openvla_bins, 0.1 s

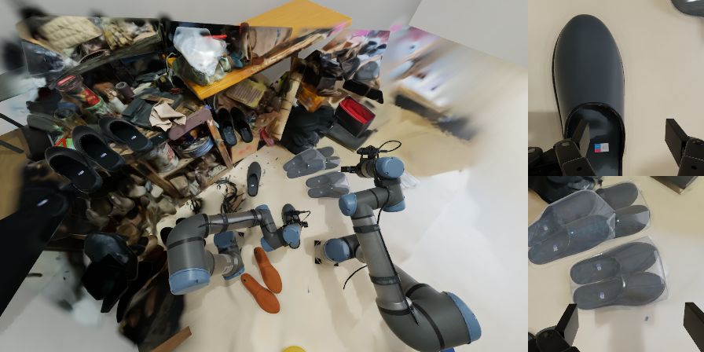R 457 -29 885, 8 0 100, 100 5 -8, 88. L 201 293 1060, 26 9 96, 96 -18 -24, 67. Camera 1218, -6 -47 -88

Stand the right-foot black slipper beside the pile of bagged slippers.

128 128 128 128 128 128 255 133 136 140 128 128 127 128
